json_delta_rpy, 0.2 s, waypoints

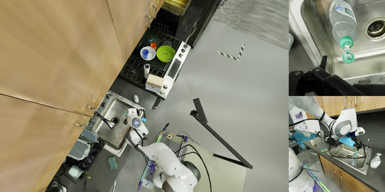R 431 -277 304, 34 -12 -93, 38 93 2, 88. Camera 247 -208 1466, 10 -25 -96, -93 -36 0

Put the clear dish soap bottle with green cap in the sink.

{"arm": {"position": {"x": -1.6, "y": -3.9, "z": 2.5}, "rotation": {"roll": -0.4, "pitch": 1.1, "yaw": -1.5}, "grip": 1.00}}
